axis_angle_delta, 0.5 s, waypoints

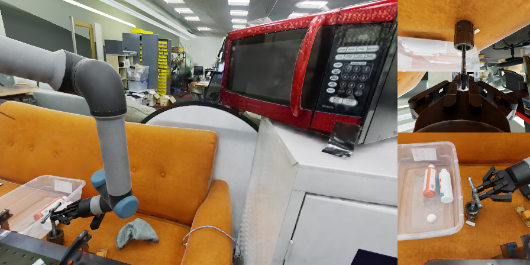R 388 91 157, -31 91 -29, -95 -31 4, 16. Camera -121 -559 788, 93 17 -34, 21 -98 8

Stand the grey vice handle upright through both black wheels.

position: -0.1 0.0 -0.7; gripper: 0.0
